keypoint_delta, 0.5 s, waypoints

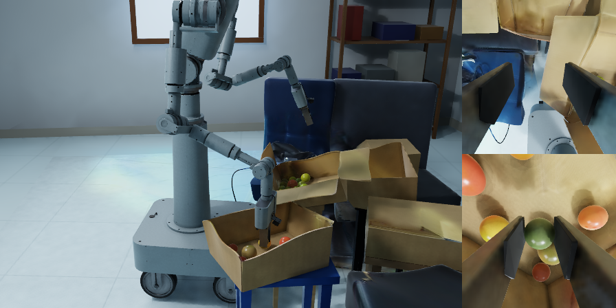R 126 914 1559, -1 100 0, -33 0 -94, 31. L 373 634 2205, 40 92 -4, -11 0 -99, 57. Base. Head -24 71. Camera 1027, 0 34 94, 100 0 0

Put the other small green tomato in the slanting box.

R503404516506500494514500501 L500500500501500505499500496 B500500500 E500499
